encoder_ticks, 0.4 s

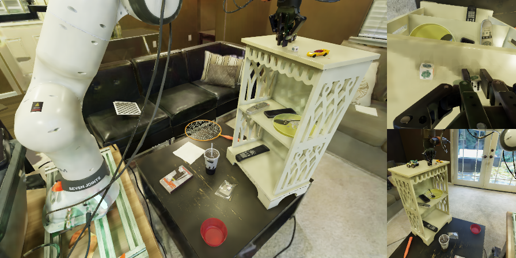R joints -6 33 9 -54 -6 95 3, 747 -21 759, 13 -1 -99, 3 100 -1, 16. Camera 83 -496 912, 41 70 -59, 86 -51 -2
1978,2427,2145,1436,1975,3128,2085,16

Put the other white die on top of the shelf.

1985,2423,2133,1427,1987,3139,2085,0
